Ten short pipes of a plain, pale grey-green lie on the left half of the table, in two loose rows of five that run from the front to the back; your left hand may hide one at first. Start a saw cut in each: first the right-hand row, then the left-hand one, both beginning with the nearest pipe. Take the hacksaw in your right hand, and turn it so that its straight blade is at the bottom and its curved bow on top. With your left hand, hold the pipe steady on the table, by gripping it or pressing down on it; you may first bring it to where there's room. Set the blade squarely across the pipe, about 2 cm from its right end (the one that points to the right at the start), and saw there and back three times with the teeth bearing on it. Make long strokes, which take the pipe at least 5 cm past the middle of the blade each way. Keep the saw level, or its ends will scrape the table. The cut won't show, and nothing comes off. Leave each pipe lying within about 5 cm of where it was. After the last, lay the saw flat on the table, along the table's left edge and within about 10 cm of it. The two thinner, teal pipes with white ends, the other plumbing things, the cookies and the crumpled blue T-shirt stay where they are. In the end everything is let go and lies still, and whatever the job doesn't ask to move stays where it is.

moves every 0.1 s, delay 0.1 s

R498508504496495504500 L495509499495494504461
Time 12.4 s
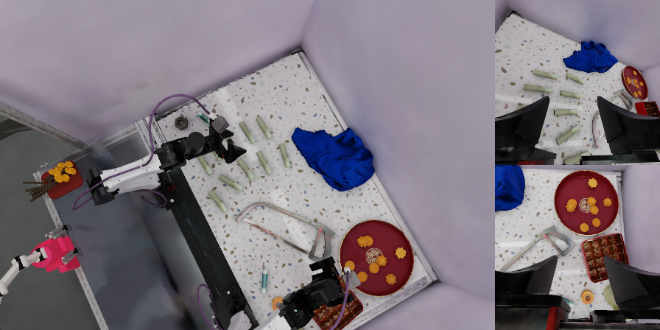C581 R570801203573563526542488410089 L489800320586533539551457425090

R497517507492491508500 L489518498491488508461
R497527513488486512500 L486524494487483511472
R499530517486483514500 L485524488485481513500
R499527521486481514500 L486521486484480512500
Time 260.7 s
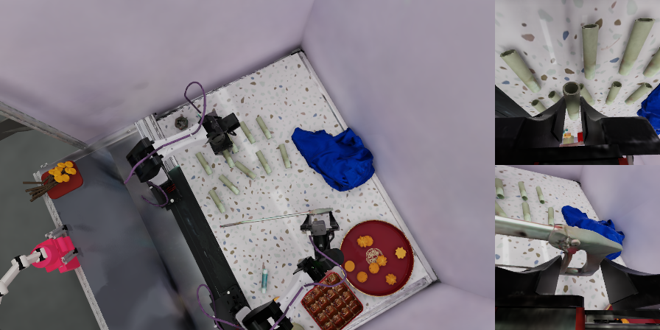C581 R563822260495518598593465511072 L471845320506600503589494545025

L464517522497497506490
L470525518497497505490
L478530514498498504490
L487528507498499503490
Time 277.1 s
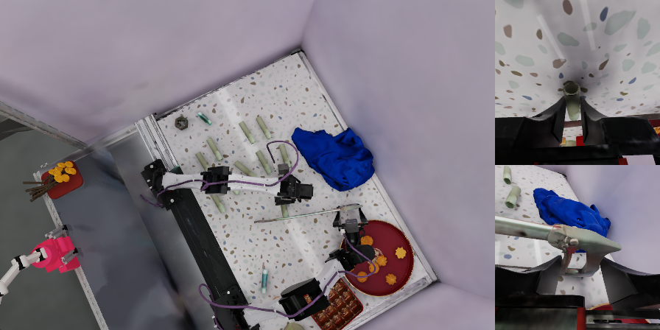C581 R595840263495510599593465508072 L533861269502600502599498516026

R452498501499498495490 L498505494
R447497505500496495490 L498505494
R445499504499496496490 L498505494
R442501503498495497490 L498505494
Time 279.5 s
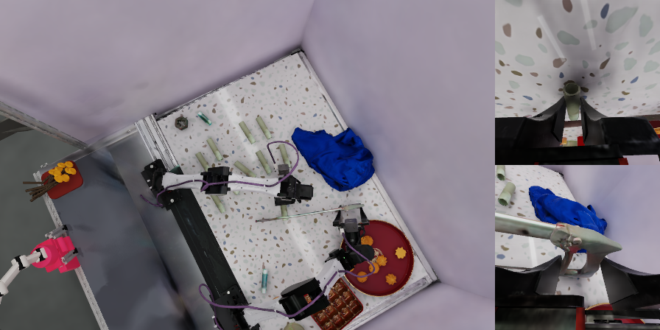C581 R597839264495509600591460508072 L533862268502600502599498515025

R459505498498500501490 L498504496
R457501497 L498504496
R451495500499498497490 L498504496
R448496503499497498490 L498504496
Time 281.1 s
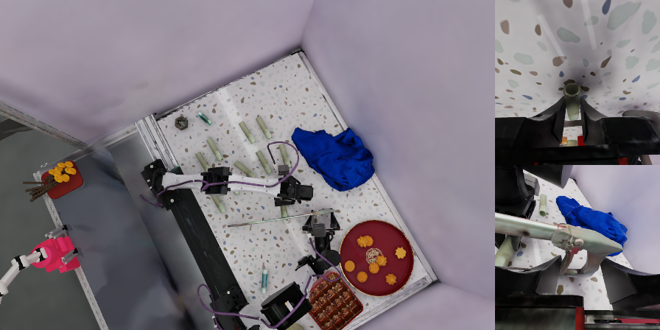C581 R571839260497509600591460507072 L533862268502600501599498514025

R547506501497502499490 L499503498
R544505504498501498490 L499503499
R548503504498502497490 L499503498
R551501503498503496490 L499503498
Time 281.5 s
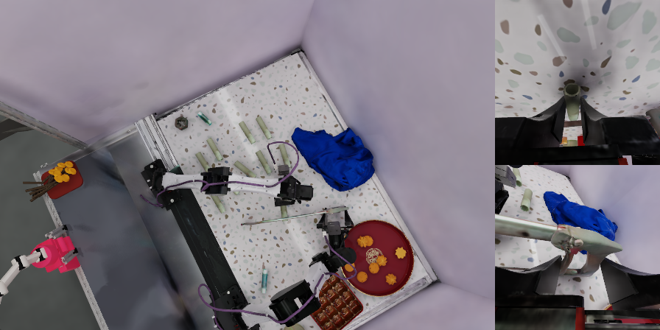C581 R583839262496509600591460507072 L533862268502600501599498514025

R549500501498503495490 L499503498
R541501501499503496490 L499503498
R532502501499502498490 L499503498
R508505504498499501490 L499504498
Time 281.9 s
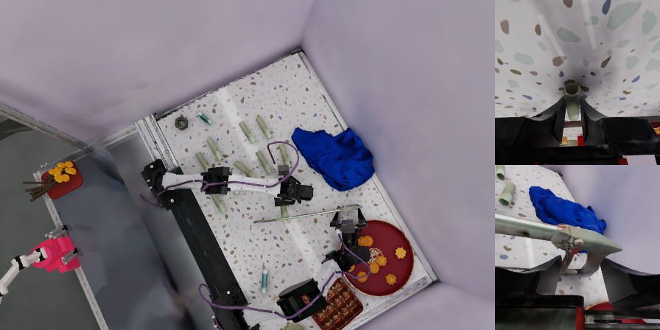C581 R596839264497508600591458506072 L533862268502600501599498514025

R489507507498497504490 L499503498
R472505502498499503490 L499503498
R459504499498500502490 L498503498
R457500498 L499503498
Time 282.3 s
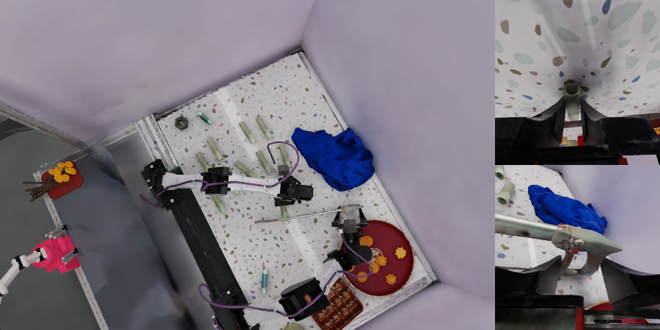C581 R595841263497508600592462506072 L533862268502600501599498514025

R451495501 L499503499
R449496503499498499490 L499503499
R452496500 L499503499
R449497499 L499503499
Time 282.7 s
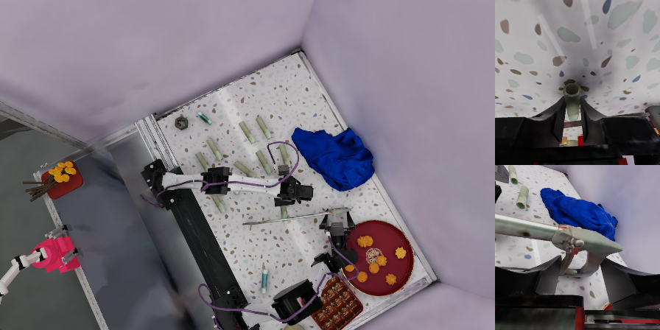C581 R583842260498509600593464505073 L533862268502600501599498514026

R447497500499498499490 L499503499
R448499500 L499503500
R456500501 L499503500
R465501501498499499490 L499503500
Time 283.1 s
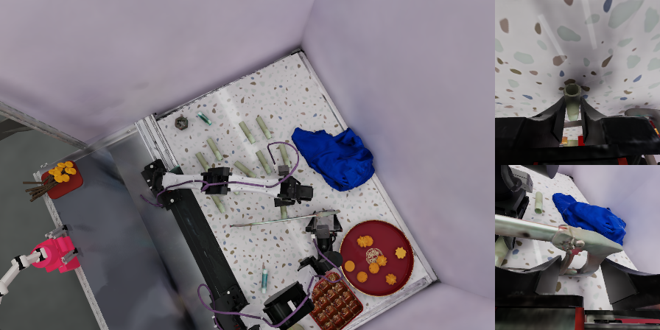C581 R570841258499509600593463505073 L533862267501600501599499514026

R478501500497500500490 L499500500
R486501499496500502490 L499496500
R487489501495499504490 L500491500
R489477500495499505490 L500487500
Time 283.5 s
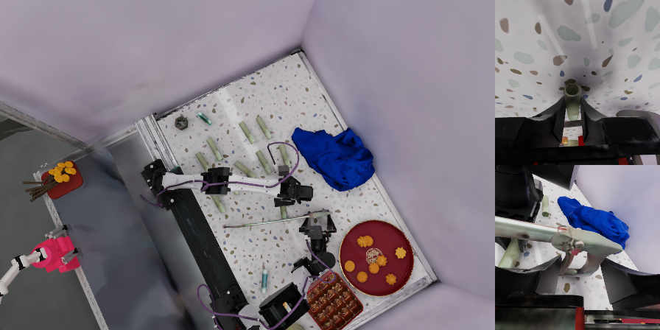C581 R566840258499509600593462504072 L533862267501600501599499514026

R489476501495499504490 L501487500
R494468502498499500490 L500485501
R498468503500500498490 L500483504
R500470504501500497490 L499482507
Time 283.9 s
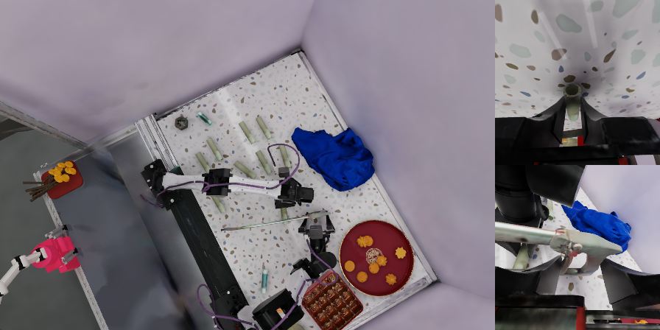C581 R563835257498512599594467506072 L533862265500600499599500514025

R501469505502500496490 L500481510
R502467505502500495490 L500481513503499498490
R502467506502500495490 L501480515503499498490
R502468505502500495490 L501481515503499498490
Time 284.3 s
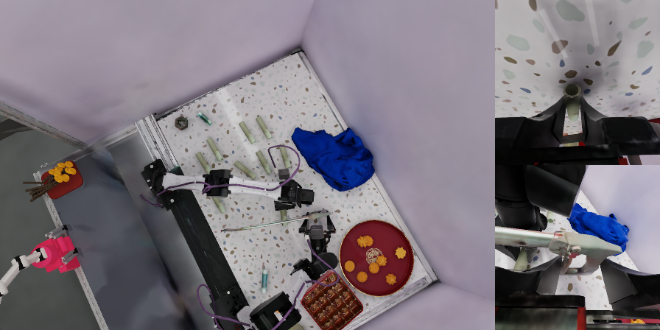C581 R563832257498512599594467506071 L533862263500600498599501514025

R502470505502500495490 L501480516503499498490
R501472505502500495490 L502479516503499497490
R501472505502500495490 L502480515503499497490
R501474504502500495490 L502480515503499497490
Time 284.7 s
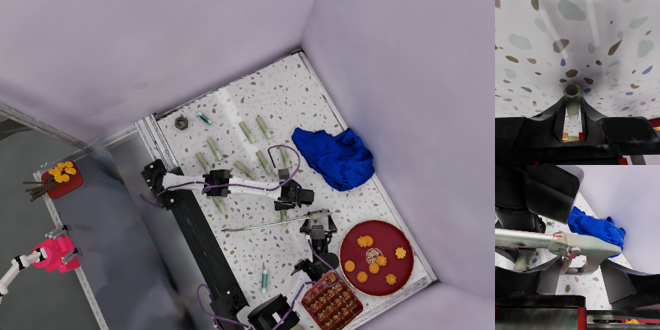C581 R564828258498511599594466506071 L532861263499600498599501514025

R501475504502500495490 L502480516503499497490
R501476504502500495490 L502480516503499497490
R501478504502500495490 L502480516503499497490
R501478504502500495490 L502480516504499497490
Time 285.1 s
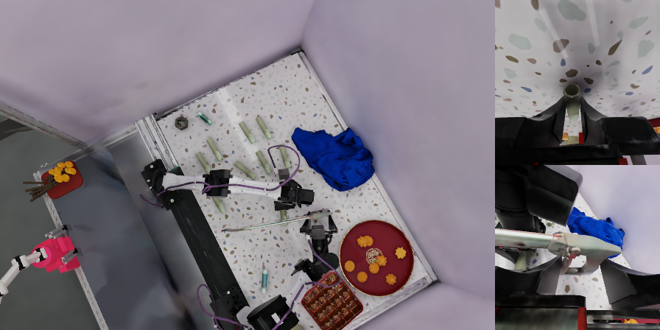C581 R564827258498511599594466506071 L532861263499600498599501514025

R501478504502500495490 L502481515503499497490
R501479504502500495490 L503481513503499497490
R501485503502500496490 L504483511502500497490
R501495502 L504484509502500496490
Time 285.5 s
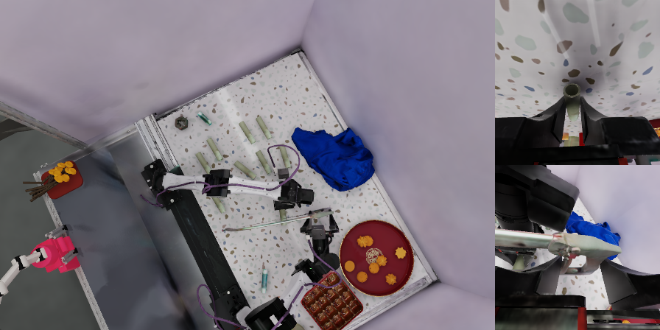C581 R564822259497509600592462506071 L532860264498600499599502514025

R501505500 L503489506501500497490
R501508500 L500494502
R501507500 L498501499
R501507500 L497507498
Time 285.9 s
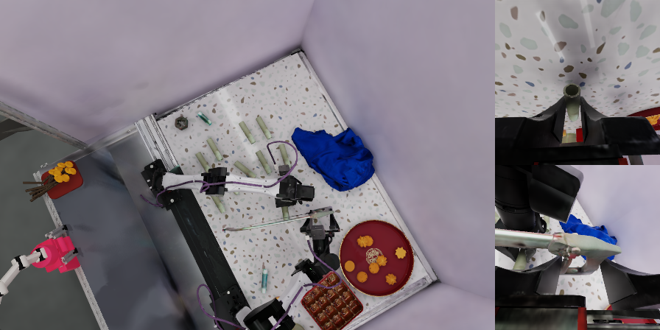C581 R564820259497508600592461506071 L533854266503600500599497515025

R501507500 L497509498
R501507500 L499506498
R501507499 L501505498
R500506500 L501504499
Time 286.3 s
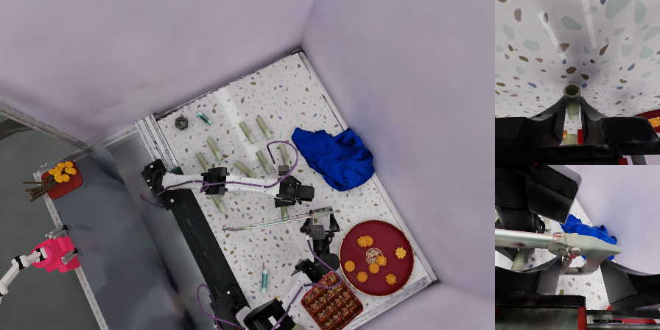C581 R564820259498508600592461506071 L532855266502600500599498515025

R500506500 L501504499
R500506500 L501504500
R500506500 L501503499
R500504499
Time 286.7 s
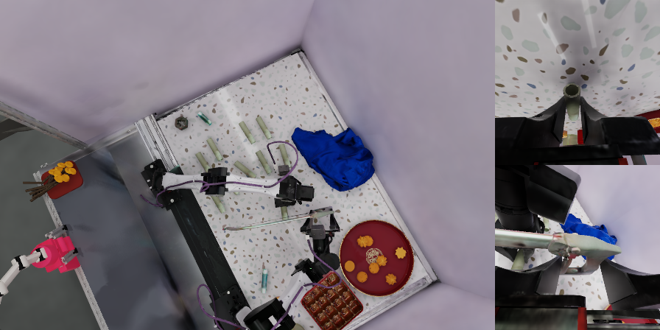C581 R564821259498509600592461505071 L533856266502600500599498515025

R499502499
hold
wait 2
L506494504501500493490
L512486507502501486490
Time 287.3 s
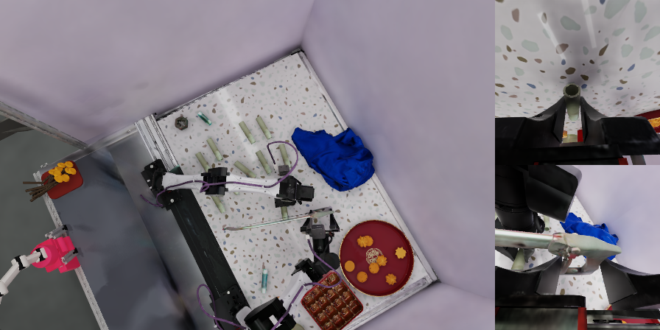C581 R564822259498509600592462506071 L533856266502600500599498515025

L505474514502501484490
L503453519502501482490
R500498500 L499444527502499482490
L493449533502498485490
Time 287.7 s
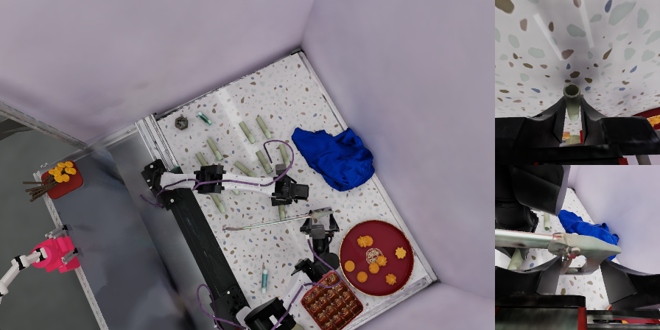C581 R564822259498510600592462506071 L530854269508600501599492513025

R500498500 L482469537501496492490
R500498500 L476485537501496497490
R500498500 L473495536500495500490
R500498500 L472497535500495500490
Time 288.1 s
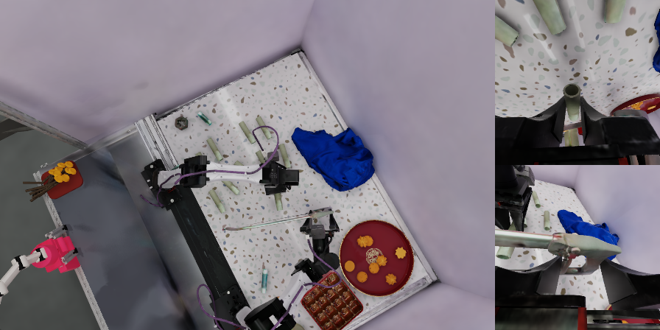C581 R564822259498510600592462506071 L524845280514599502597486518025

L473494533500495499490
L473492533499495499490
L474491532499496499490
L472493532499496499490
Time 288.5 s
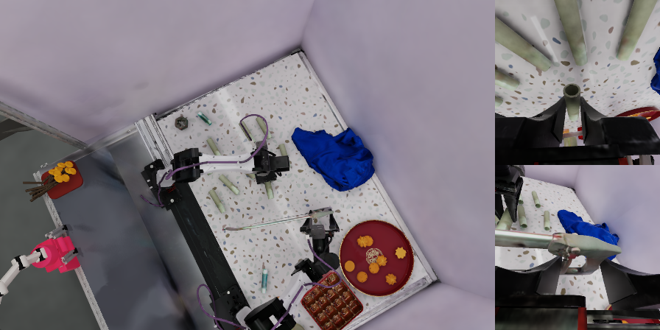C581 R564822259498510600592462506071 L515846291510599503596490525025

L470495531499496500490
L469496530498496500490
L471496530498496500490
L471497530498496500490
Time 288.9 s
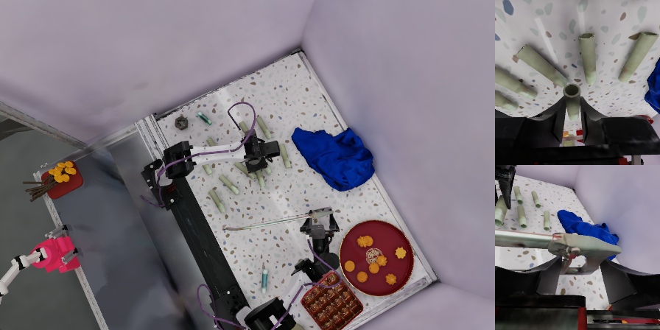C581 R564822259498510600592462506071 L505847302507600503595493531025

L470497530498496501490
L469498529498496501490
L469498529498496501490
L468498528499496501490
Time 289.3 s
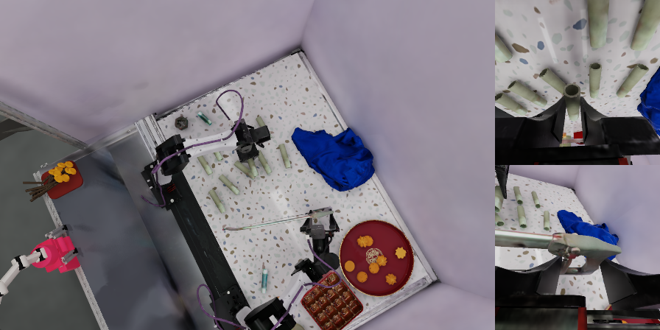C581 R564822259498509600592462506071 L496847313504600502592495538025

L468498528499497501490
L468498528498497502490
L468499528498497502490
L467500528498496502490
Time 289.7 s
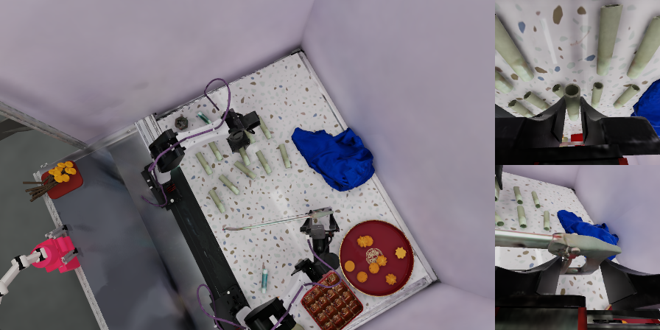C581 R564822259498509600592462506071 L488848324503600502590497544025

L466502526498496503490
L468502527499496502490
L475508523500496501490
L481515517
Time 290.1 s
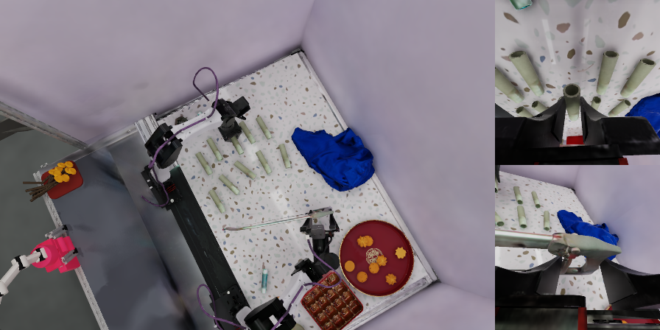C581 R564822259498509600592462506071 L479849335501600501586499550025

L488515508500499500490
L494517504
L497520501
L497521499
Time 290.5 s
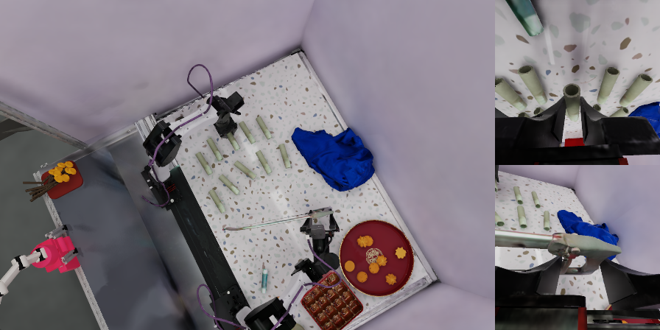C581 R564822259498509600592462506071 L476852338501600501585498552025

L497521499
L496519498498499501490
L496519498
L495517497498499502490
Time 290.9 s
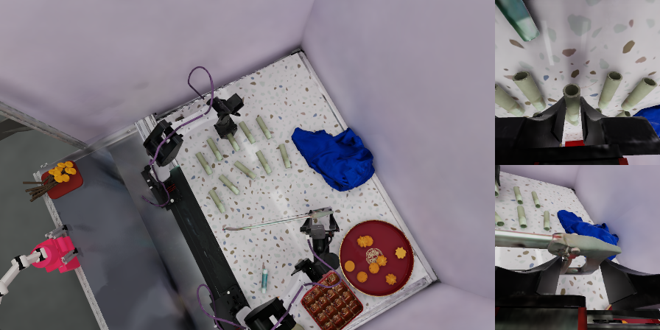C581 R564822259498509600592462506071 L476856338502600502586497552025

L494517496497499502490
L493516495497500503490
L493515494497500503490
L493513495497500503490
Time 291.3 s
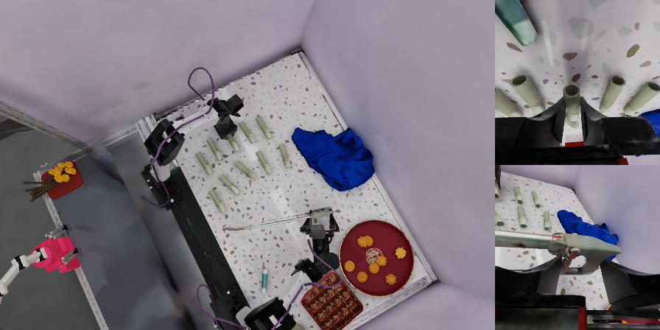C581 R564822259498509600592462506071 L475858338501600502585498552025

L494511495497500502490
L495510496497500502490
L495509496498500502490
L494509496497499502490
L495508496498499502490
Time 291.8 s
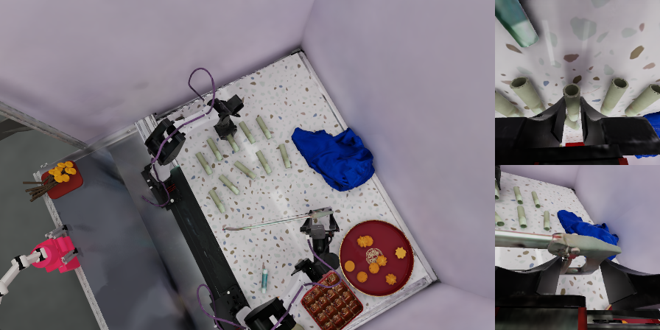C581 R564822259498509600592462506071 L475859338501600501586499552025

L495507496498499502490
L497505497
L499502498
hold
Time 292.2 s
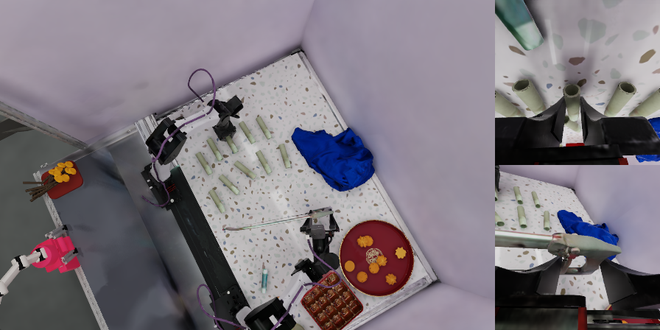C581 R564822259498509600592462506071 L474861337499600499585501552025

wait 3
L500500500500500500534
L500499500500500500534
L500500500500500500531
hold
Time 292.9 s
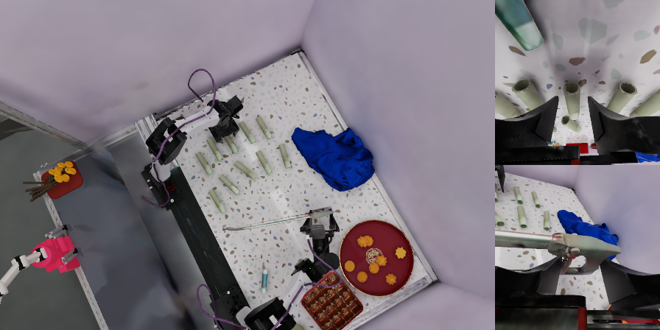C581 R564822259498509600592462506071 L474861337499600499585501552057

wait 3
L497492497498500501500
L494485494497500503500
L496474495497500503500
L500463499
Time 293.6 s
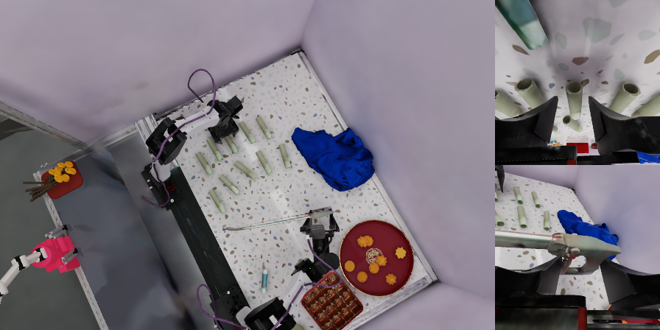C581 R564822259498509600592462506071 L472861336497600497585504552058

L516462510501499499500
L526467516
L531478518
L533491517
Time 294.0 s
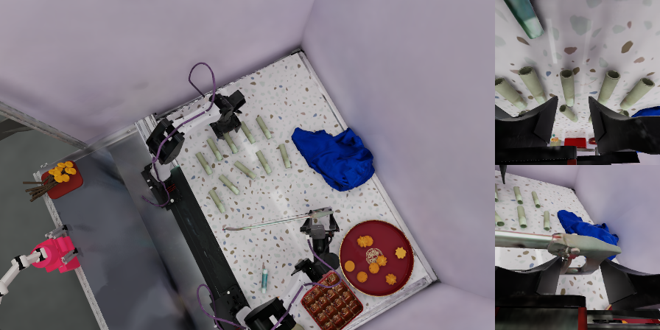C581 R564822259498509600592462506071 L477852340499600499585502553058

L531500513499500501500
L532501512
L523497507
L520500507501500499500
